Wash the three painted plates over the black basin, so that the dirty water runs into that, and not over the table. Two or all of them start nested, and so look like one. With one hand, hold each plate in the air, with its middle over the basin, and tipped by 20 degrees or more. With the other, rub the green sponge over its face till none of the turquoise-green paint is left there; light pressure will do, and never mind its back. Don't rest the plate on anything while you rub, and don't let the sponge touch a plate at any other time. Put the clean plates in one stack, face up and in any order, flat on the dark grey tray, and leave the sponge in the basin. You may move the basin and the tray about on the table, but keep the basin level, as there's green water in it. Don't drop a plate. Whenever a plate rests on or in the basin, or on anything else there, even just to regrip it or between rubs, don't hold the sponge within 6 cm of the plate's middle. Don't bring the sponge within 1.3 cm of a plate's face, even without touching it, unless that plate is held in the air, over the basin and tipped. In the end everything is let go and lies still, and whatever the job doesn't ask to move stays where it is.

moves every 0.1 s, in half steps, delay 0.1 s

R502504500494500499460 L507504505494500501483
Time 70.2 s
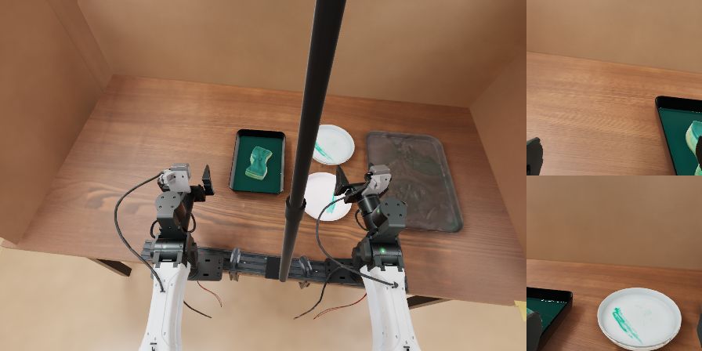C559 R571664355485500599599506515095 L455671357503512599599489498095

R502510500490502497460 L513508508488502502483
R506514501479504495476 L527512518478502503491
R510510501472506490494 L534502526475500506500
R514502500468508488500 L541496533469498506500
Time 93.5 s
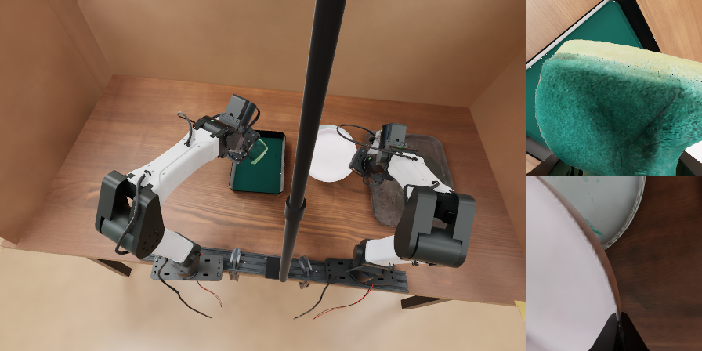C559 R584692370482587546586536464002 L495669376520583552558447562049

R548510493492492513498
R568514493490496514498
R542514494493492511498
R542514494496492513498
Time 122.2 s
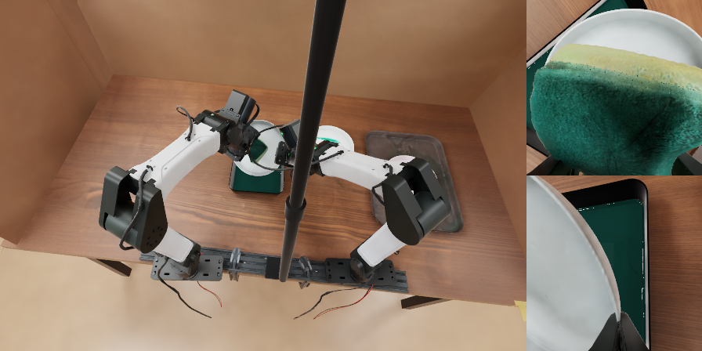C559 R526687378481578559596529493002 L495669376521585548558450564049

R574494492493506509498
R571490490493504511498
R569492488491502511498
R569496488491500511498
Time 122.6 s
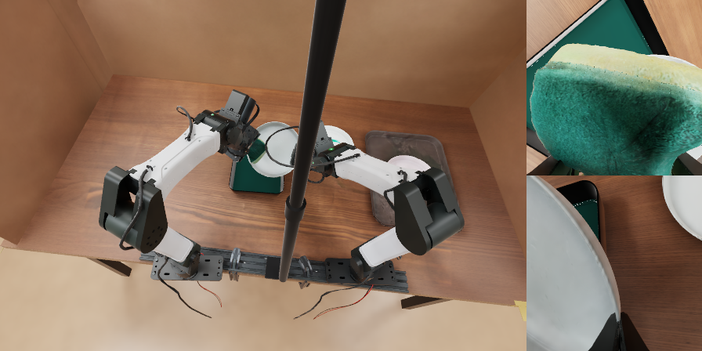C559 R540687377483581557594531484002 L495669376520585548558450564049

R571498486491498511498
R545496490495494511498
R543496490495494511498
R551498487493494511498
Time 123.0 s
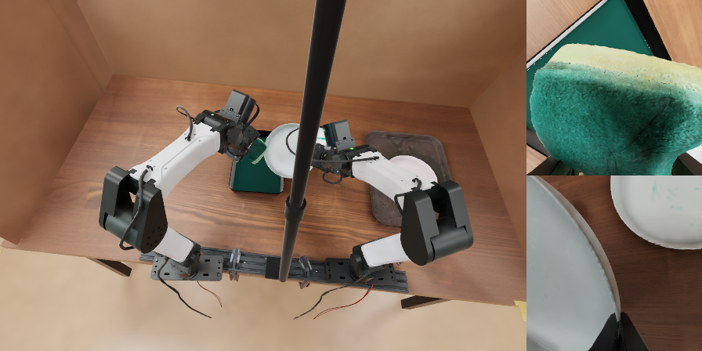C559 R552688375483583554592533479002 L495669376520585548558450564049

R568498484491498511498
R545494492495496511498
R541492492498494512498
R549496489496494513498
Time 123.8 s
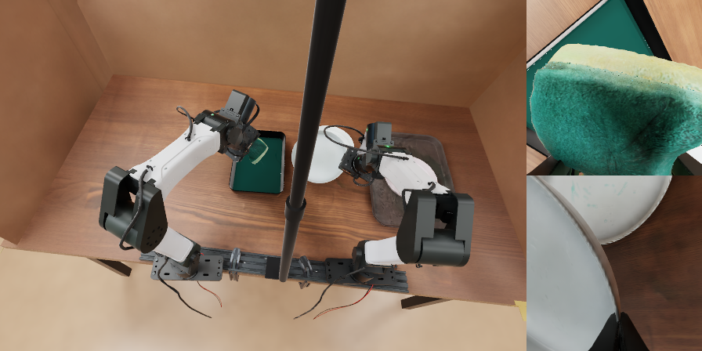C559 R575691370482588544588535467002 L495669376520585548558450564049

R569488502498496512498
R546484514503494510498
R547480520505492509498
R557480514503494510498
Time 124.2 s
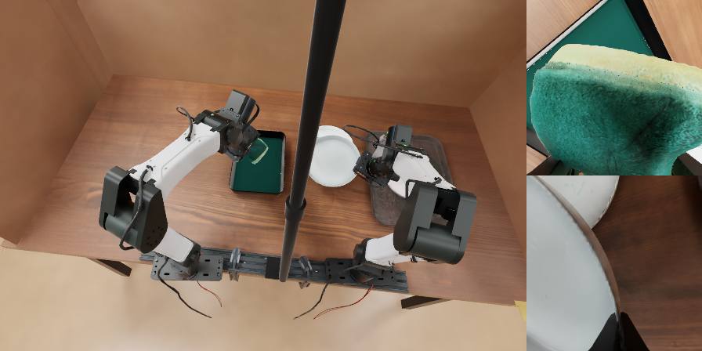C559 R586693366480590539585536462002 L495669376520585548558450564049

R575482514501498510498
R551482517505494509498
R553482519507494509498
R563484515505496509498
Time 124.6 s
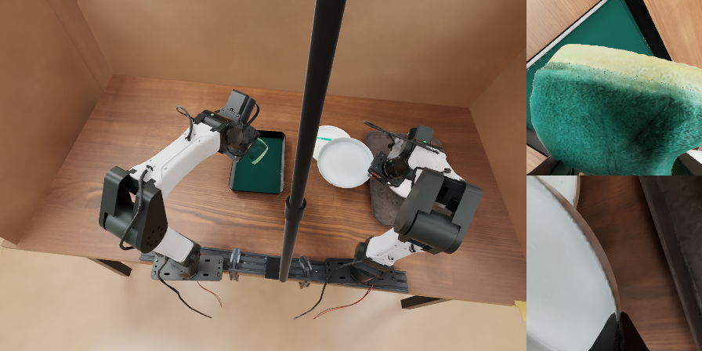C559 R596693365478591535582537457002 L495669376520585548558450564048

R581486513503498510498
R557484518505496507498
R557484518507496507498
R567486515505498509498
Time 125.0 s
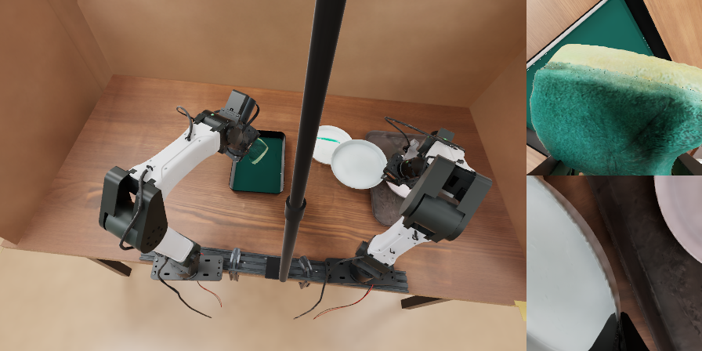C559 R607694363476592532580537453002 L495669376520585548558450564048

R585488512503500510498
R563490515505498505498
R563490515507498505498
R570490510503498508498
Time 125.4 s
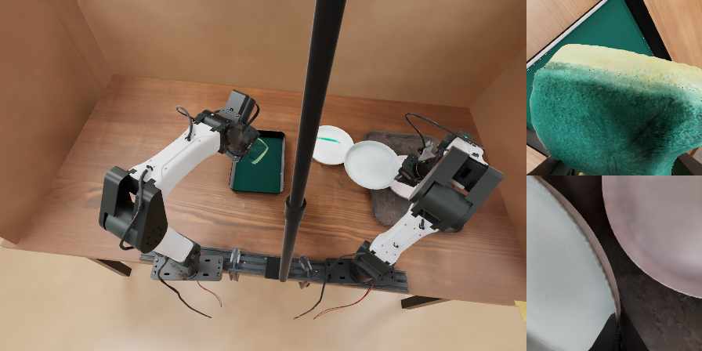C559 R618694362474592529577538449002 L495669376520585548558450564048

R590494508501502508498
R568494513505500505498
R568496511505500503498
R576496508503500504498
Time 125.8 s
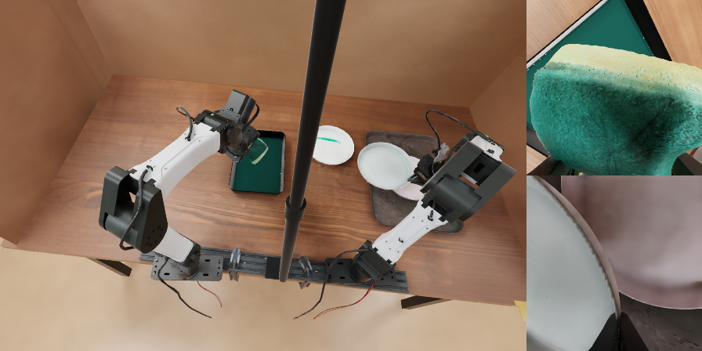C559 R629694361471592526574539445002 L495669376520585548558450564048

R594500505501504504498
R571502504
R569506502502500502498
R575508500503500504498
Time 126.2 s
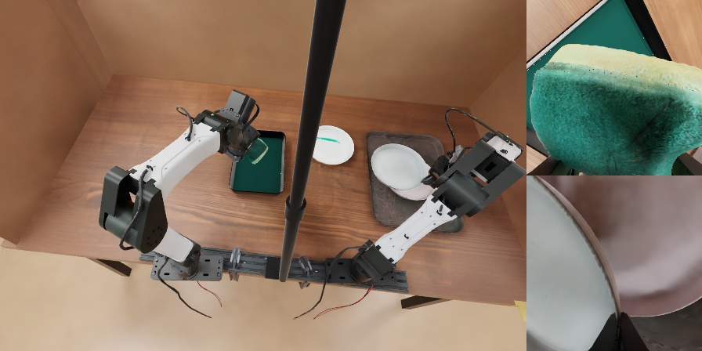C559 R640695360469592523571539441002 L495669376520585548558450564048

R577512501
R572524498
R563526499504498501498
R547520504506496501498
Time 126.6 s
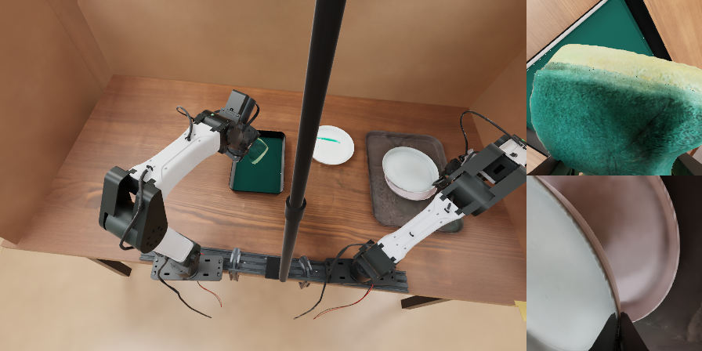C559 R651698359469592523570539439002 L495669376520585548558450564048

R535526503506498501498
R525526507506498501498
R523526509506498499498
R521526509508498499498
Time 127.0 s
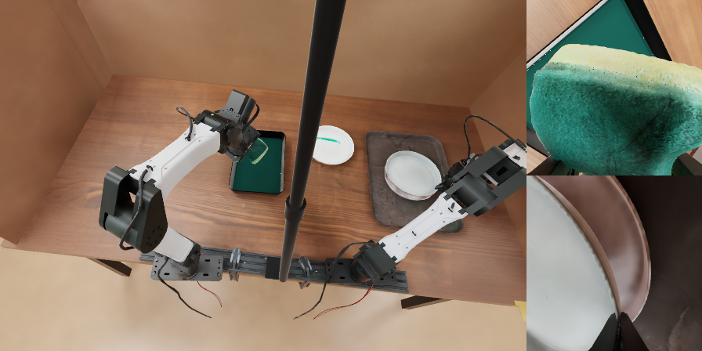C559 R653703358467592521569539439002 L495669376520585548558450564048

R519524509508498499498
R513524506506500501498
R509526505506500503498
R506526503505500503498
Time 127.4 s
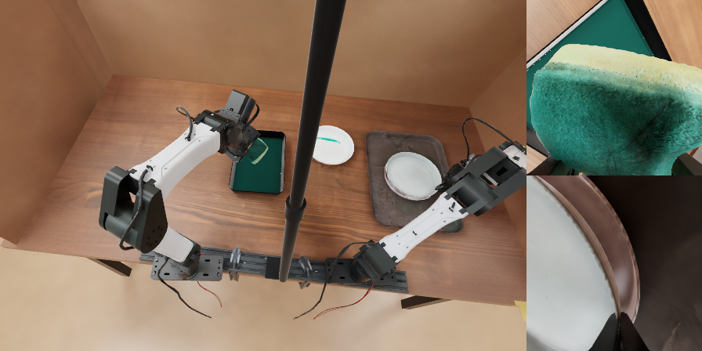C559 R656705359470593523571538440002 L495669376520585548558450564048

R502528502505500505498
R500532500503500508498
R498530498503500508498
R498524498503500508498
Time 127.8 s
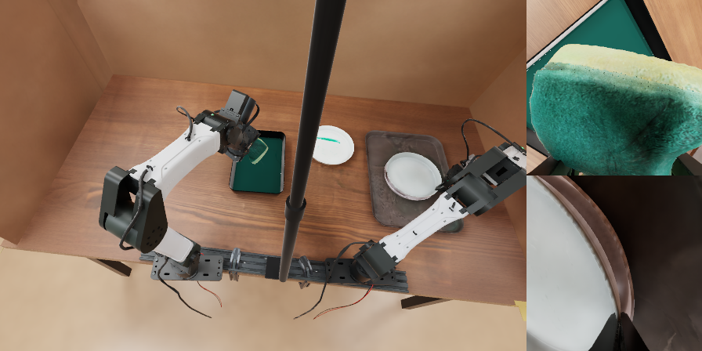C559 R656707359470593523571538440002 L495669376520585548558450564048

R498518500503500506498
R500516500503500506498
R500516500503500506498
R500516500505500505498
R500512502505500505498
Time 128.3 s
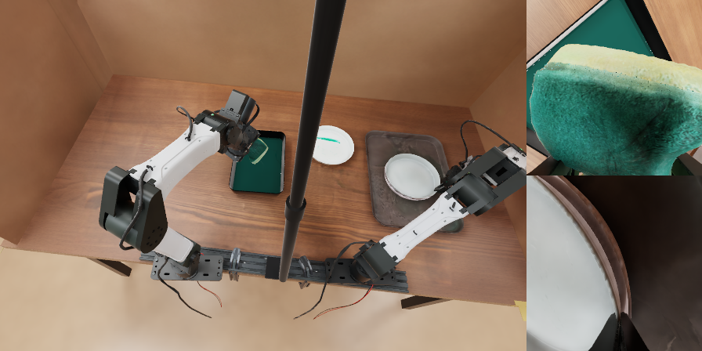C559 R656708359469593522571538440002 L495669376520585548558450564048

R498506502505500503498
R498504502
R496504503
R496504503
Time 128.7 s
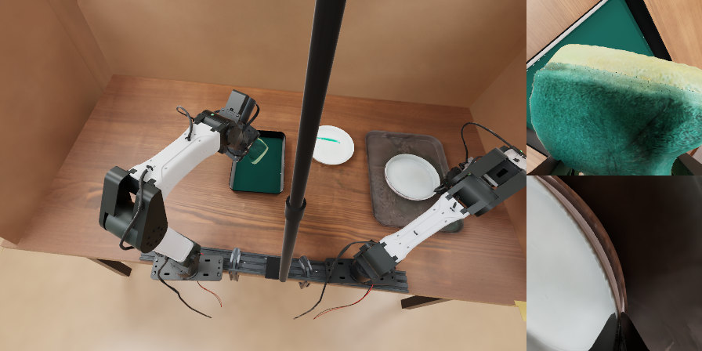C559 R656708359469592524570540441002 L495669376520585548558450564048

R496504501
R498504500
hold
hold
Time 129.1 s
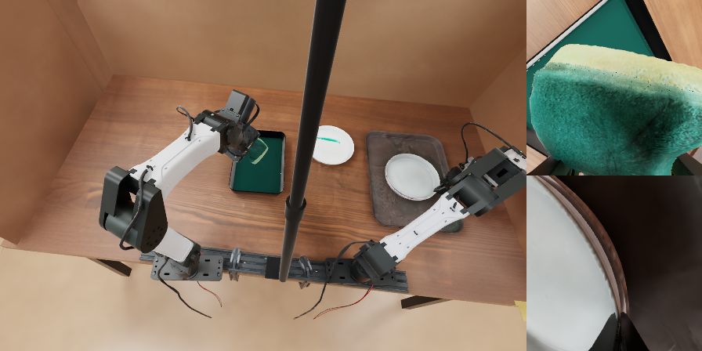C559 R656709359468592525570540441002 L495669376520585548558450564048

hold
R498502500498500502523
R500500498498500500523
R501502496498498498515
R505504493495498497500
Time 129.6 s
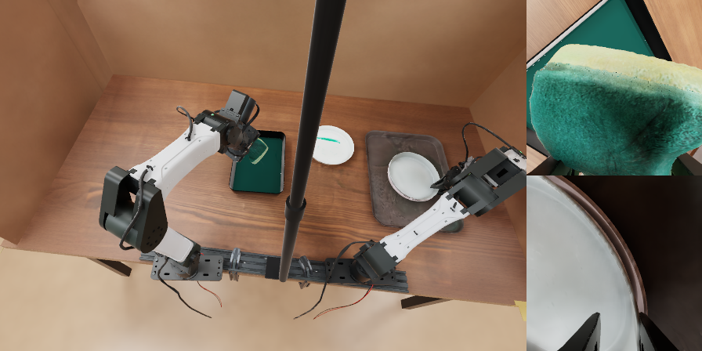C559 R655708360466590527569543442024 L495669376520585548558450564048

R505504491494498497500
R505504493494498497500
R505504495
R504500497
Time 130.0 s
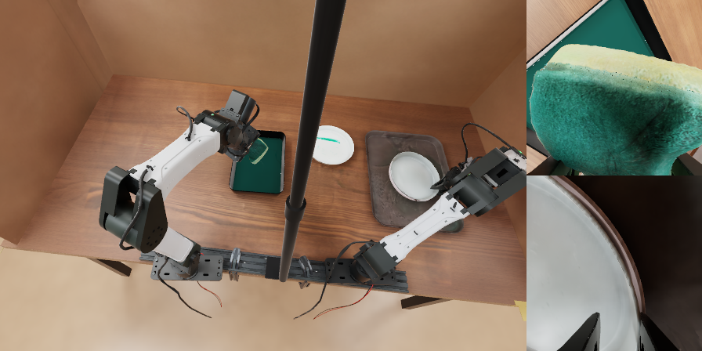C559 R656709359467591524570541441024 L495669376520585548558450564048

R502496502
R503494504
R503494504
R503494504
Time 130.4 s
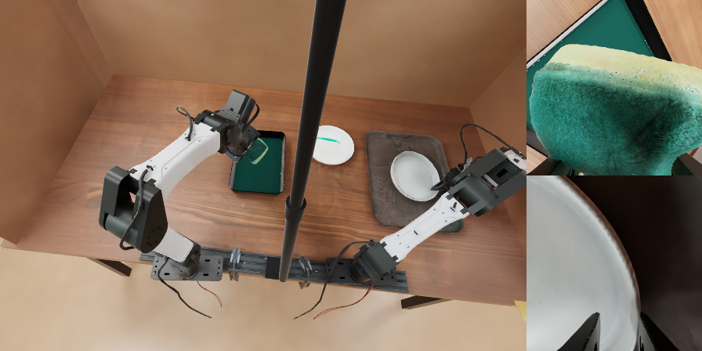C559 R656710359468592523570540441024 L495669376520585548558450564048

R503494504
R503490506
R503488506
R503490506
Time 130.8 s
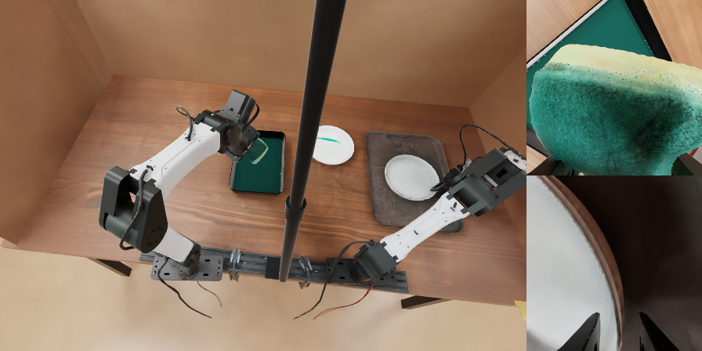C559 R656710358467592523570540441024 L495669376520585548558450564048

R503490506
R503490506
R501492504
R499494504
R498494502
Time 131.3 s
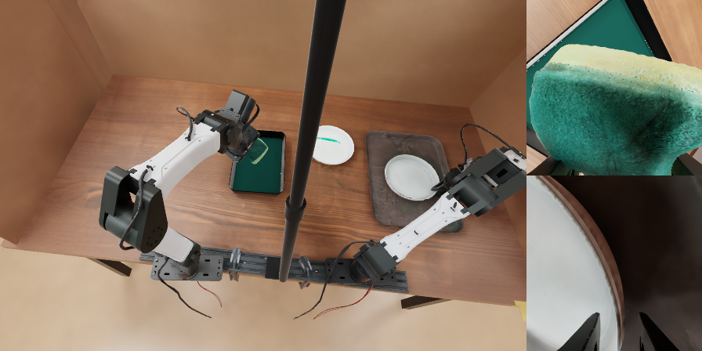C559 R656710359468592523570540441024 L495669376520585548558450564048

R500494502
R500496502
R500496502
R500496500
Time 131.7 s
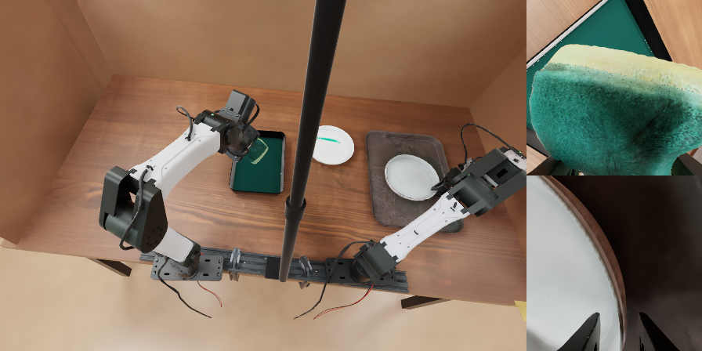C559 R656709359467591524570540441024 L495669376520585548558450564048

R500496500
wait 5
R500486500
R500474500
R484454512497498492526
R471440526496494486526
R451442539493492481512
R431462544487490482500
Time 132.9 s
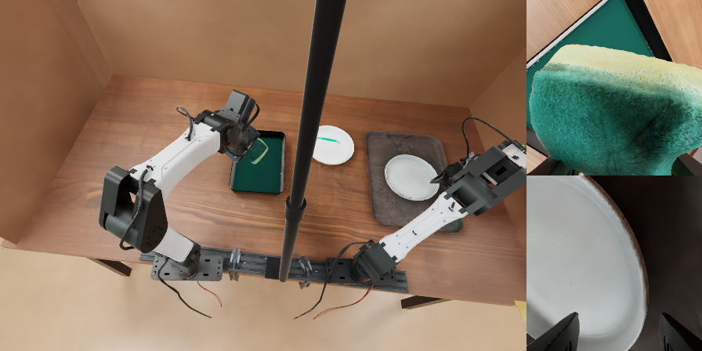C559 R653700362472593524574537444049 L495669376520585548558450564048

R421484539482492484500
R448506517482498490500
R450514515480500489500
R446518522482498484500
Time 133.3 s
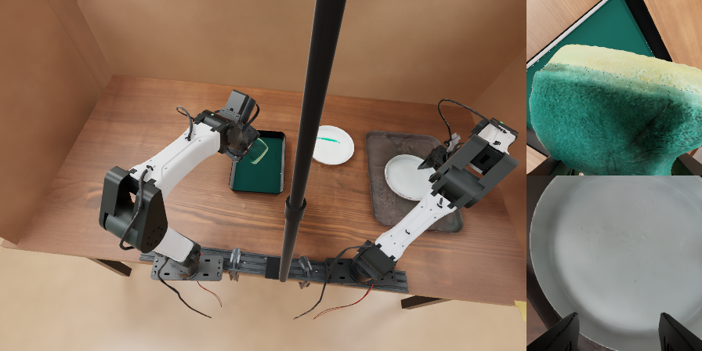C559 R643696370478596519580529448049 L495669376520585548558450564048

R434516532479496481500
R445512524484498486500
R450514521484500484500
R448518521483500482500
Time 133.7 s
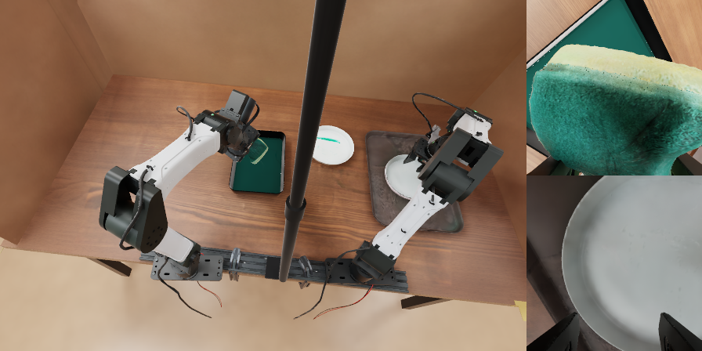C559 R633696376484598513585521451049 L495669376520585548558450564048

R437520529481498478500
R448518521484498484500
R452518521485500482500
R453520525485500478500
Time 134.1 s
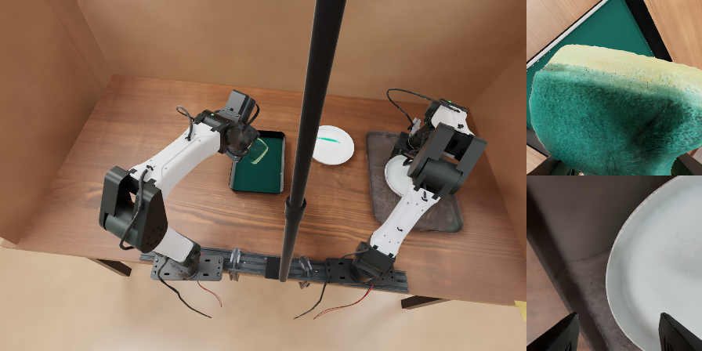C559 R622697382491599507588512455049 L495669376520585548558450564048

R444520532483498476500
R455520526485498480500
R462520532487500480500
R460528534485500478500
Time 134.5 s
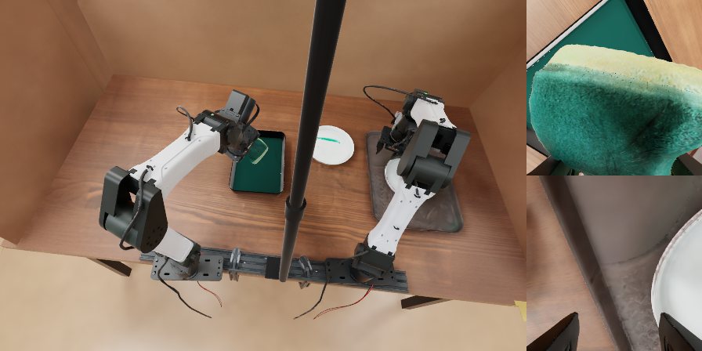C559 R613696388499600505591503459049 L495669376520585548558450564048

R445534542481498476500
R456536530483498480500
R466536529485500480500
R475530526485502480500
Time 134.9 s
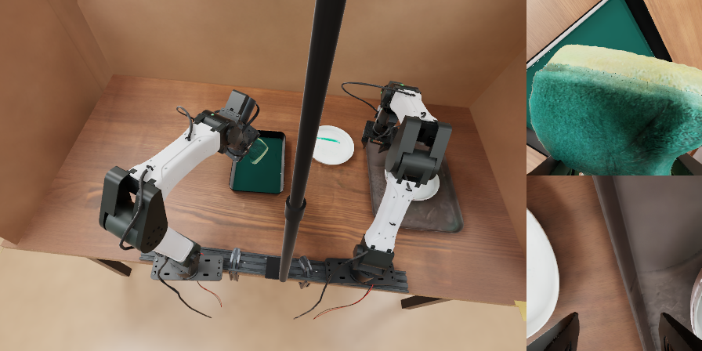C559 R603697394506600500593494463049 L495669376520585548558450564048

R476530530487502480500
R473532524487500482500
R478534519487500482500
R488532514490502483500
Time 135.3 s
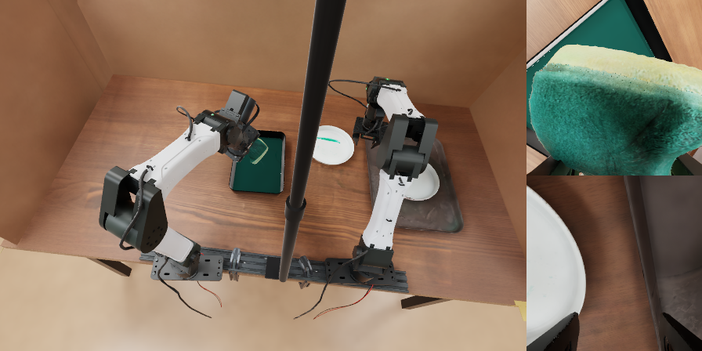C559 R597697399512599497593487466049 L495669376520585548558450564048

R492532513490502485500
R493530509490502487500
R493530511490500487500
R491532509490500487500
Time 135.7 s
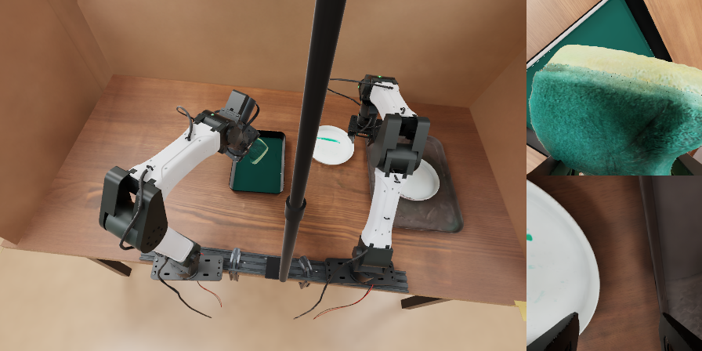C559 R595697400515599495593484466049 L495669376520585548558450564048

R491532509490500487500
R493534507490500487500
R499532504492502489500
R502532502493502491500
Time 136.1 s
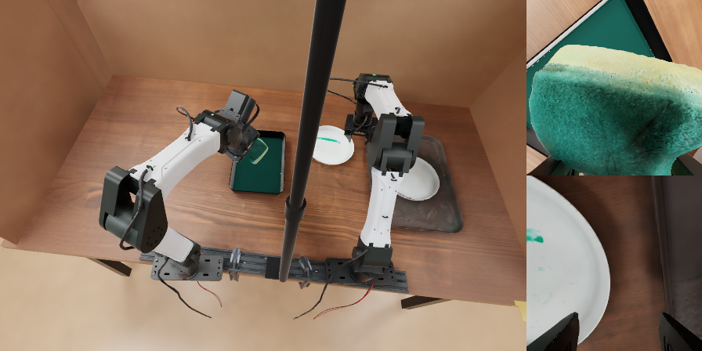C559 R593698402517598495593482467049 L495669376520585548558450564048

R504530499493502491500
R504530499493502491500
R504530501493502491500
R504530499493502491500
R504526499493502493500
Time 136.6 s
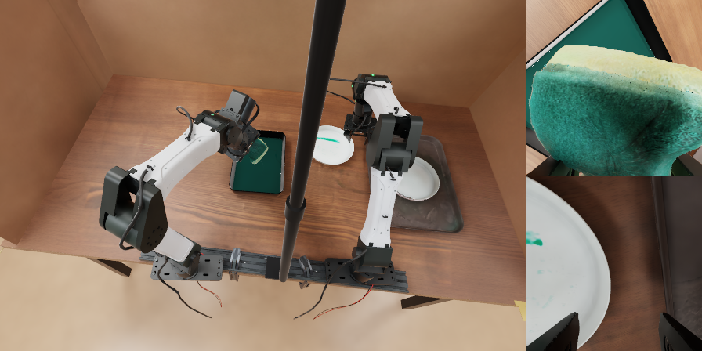C559 R593699402519598493592480467049 L495669376520585548558450564048

R502516500495500497500
R502504502
hold
hold
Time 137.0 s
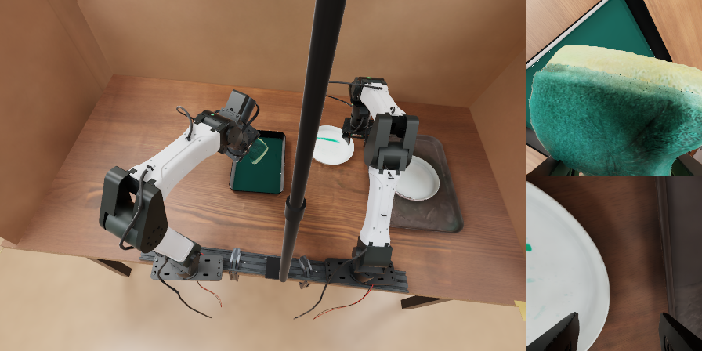C559 R594701402521597491592477467049 L495669376520585548558450564048

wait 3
R500514498
R499528496
R499542494
R498550486
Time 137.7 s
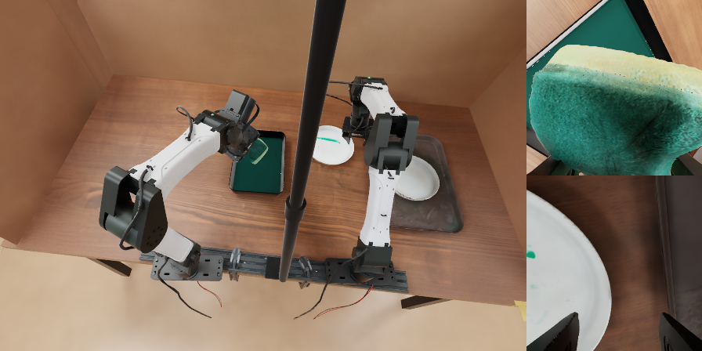C559 R594703403521597493592478467049 L495669376520585548558450564048

R500550484494500501500
R499546482492500501500
R499538482492500501500
R500534484494500501500
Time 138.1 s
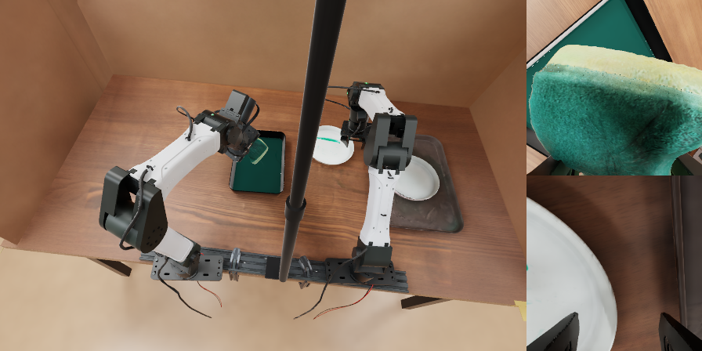C559 R594708403521597493592478467049 L495669376520585548558450564048

R500534484
R500534484494500501500
R499536482494500501500
R500534484494500501500
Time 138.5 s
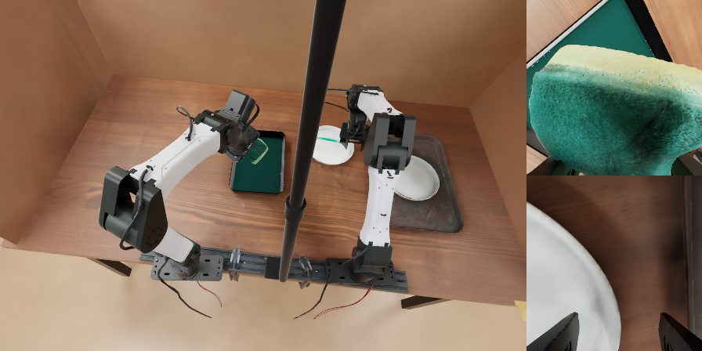C559 R594710403521598494592478467049 L495669376520585548558450564048

R499530482492500501500
R500522484494500501500
R500520486
R500518486
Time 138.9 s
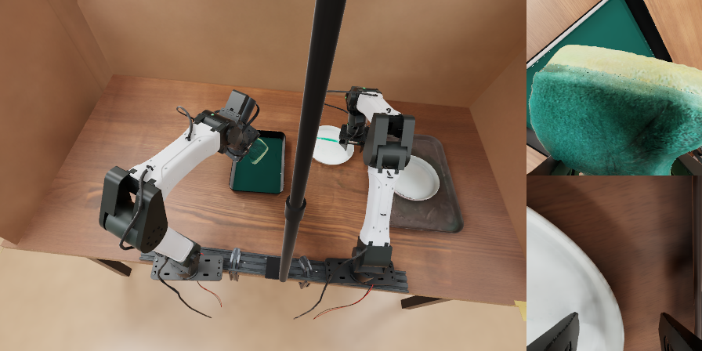C559 R594712403521597493592478467049 L495669376520585548558450564048

R500518484
R500512488
R499508490
R501508490
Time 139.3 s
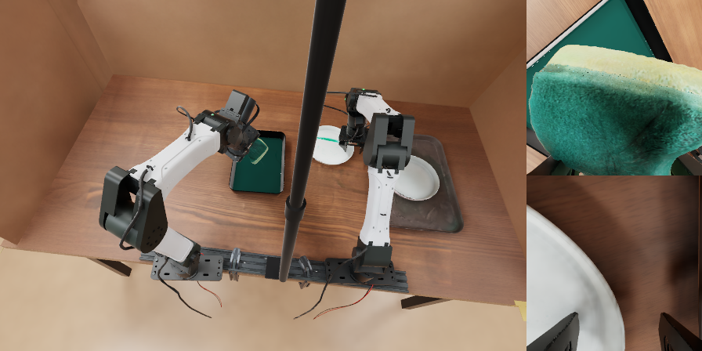C559 R594713402521597492592477467049 L495669376520585548558450564048

R501508490
R499506490496500501493
R499504490496500501493
R503504490496500501460
R505504491496500501460
R505500495498500498478
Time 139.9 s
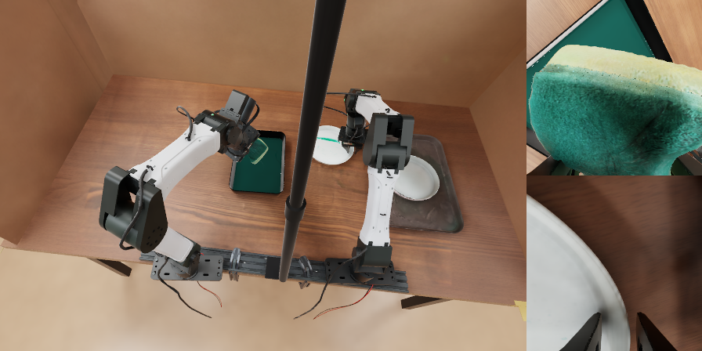C559 R593713402520598492592478468013 L495669376520585548558450564048

R506502497498500498487
R506502497498500498487
R506502497498500498487
R506492499
R504482501
R505456507503500506490 L502500500501504504500
R506434513506500511490 L502502500503508506500
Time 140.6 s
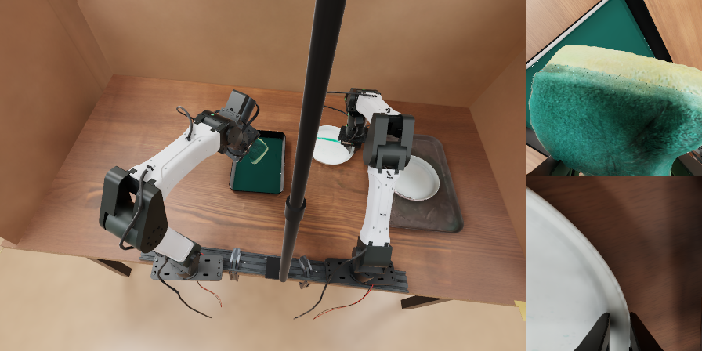C559 R593711401520598491592478468011 L495669376520585548558450564048

R502414516512500525489 L506504501506520513500
R499396520519500538490 L508506501507530521500
R495388519526498545492 L510508503510540527500
R488374518533498546493 L511506505512544531500
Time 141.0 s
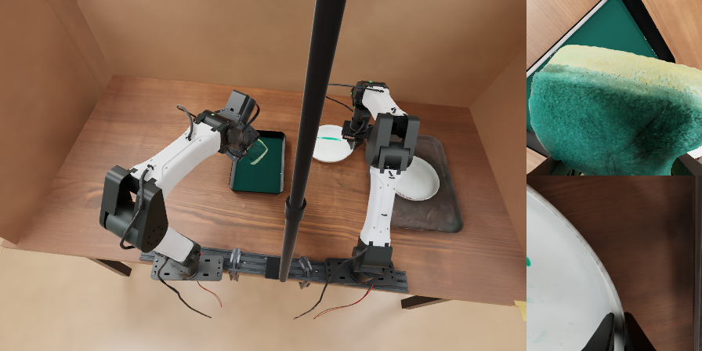C559 R591704401504600491594493465005 L494670377519586547567454558048

R465384509537494535495 L514504502512546531500
R443400498538492527500 L518502501514546528500
R438422490533492522500 L517502504511538523500
R423436483531492516500 L514502502511536521500
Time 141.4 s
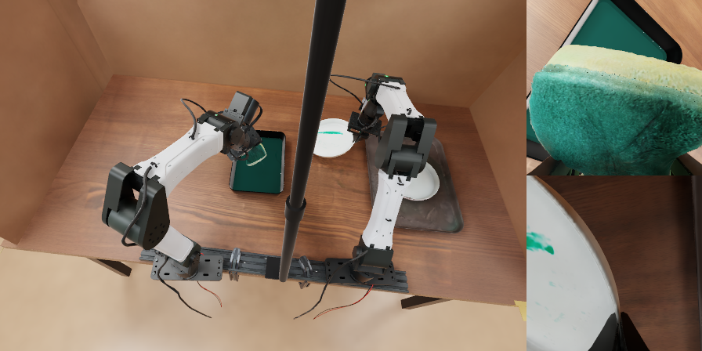C559 R587693400492600505594509466002 L496670377518586548582460541048

R410446480530492512498 L514504500509534521500
R403446473530492510498 L516504500509534523500
R427446482526496511498 L514506500507528519500
R431446483526498511498 L512504500508528517500
